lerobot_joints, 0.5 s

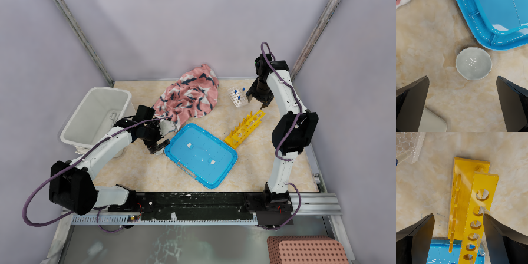R joints 6 118 117 -73 13 41, 434 -286 164, 28 -19 -94, -62 -79 -3, 60. L joints -21 78 55 -44 8 43, 270 204 95, 31 -27 -91, -88 -45 -16, 85. Camera -107 -23 859, 48 3 -87, 0 -100 -3
{"right_j1.pos": 5.5, "right_j2.pos": 117.5, "right_j3.pos": 117.2, "right_j4.pos": -73.1, "right_j5.pos": 12.8, "right_j6.pos": 40.8, "right_grip.pos": 67, "left_j1.pos": -20.7, "left_j2.pos": 77.8, "left_j3.pos": 54.7, "left_j4.pos": -43.7, "left_j5.pos": 8.4, "left_j6.pos": 42.7, "left_grip.pos": 96}

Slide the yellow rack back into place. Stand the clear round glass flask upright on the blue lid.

{"right_j1.pos": 1.8, "right_j2.pos": 114.7, "right_j3.pos": 114.3, "right_j4.pos": -72.3, "right_j5.pos": 16.5, "right_j6.pos": 42.7, "right_grip.pos": 68, "left_j1.pos": -20.7, "left_j2.pos": 77.2, "left_j3.pos": 54.1, "left_j4.pos": -41.6, "left_j5.pos": 8.2, "left_j6.pos": 43.9, "left_grip.pos": 97}
